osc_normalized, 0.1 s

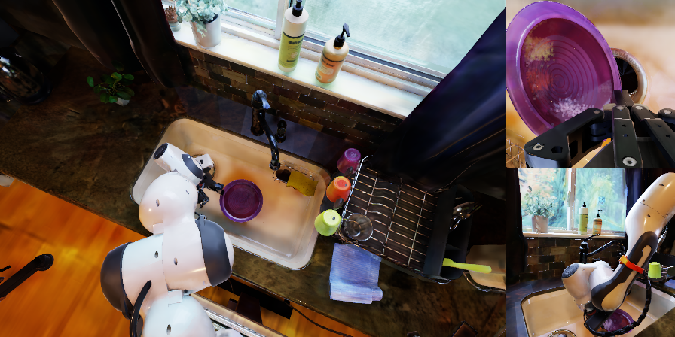R 486 275 -115, 2 -51 -86, -4 86 -51, 2. Camera 306 55 912, 31 13 -94, 41 -91 1

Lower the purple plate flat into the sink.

[-0.002, -0.002, -0.080, 0.000, 0.000, 0.000, 1.00]
